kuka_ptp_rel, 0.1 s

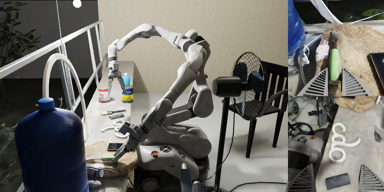R joints 45 -28 -138 -76 70 -5 57, 556 -40 230, -7 49 -87, 99 13 0, 107. L joints -18 74 135 -46 -90 4 -41, 580 648 93, 64 -13 -76, -20 -98 0, 30. Camera 558 1842 877, -11 -93 -34, -99 11 0

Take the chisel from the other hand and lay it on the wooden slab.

R: GRIP(108.0)
L: PTP_REL {A1 0.02, A2 -0.06, A3 -0.01, A4 0.15, A5 -0.01, A6 0.06, A7 -0.07}
L: GRIP(0.0)
